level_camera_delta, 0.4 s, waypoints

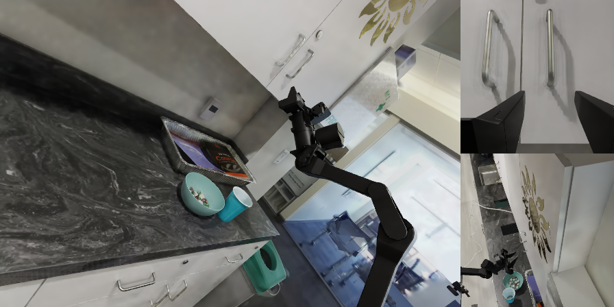R 221 -64 739, -54 -53 65, 77 0 63, 41. Camera 440, 24 29 93, 77 -64 0

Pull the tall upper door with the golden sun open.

R473458541497499498488
